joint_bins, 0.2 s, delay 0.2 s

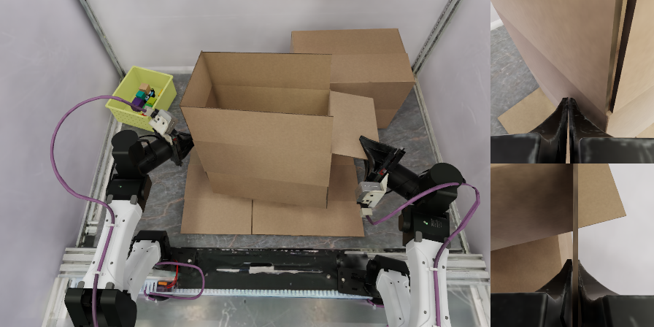R joints -7 40 35 4 -63 -79, 261 -199 318, 55 83 0, 17 -11 98, 2. L joints 5 43 35 -3 43 3, 275 214 254, 77 -62 -14, -61 -79 8, 0. Camera -166 -6 977, 46 10 -88, 13 -99 -4

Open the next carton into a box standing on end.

128 127 124 129 128 119 0 128 128 124 133 129 128 0
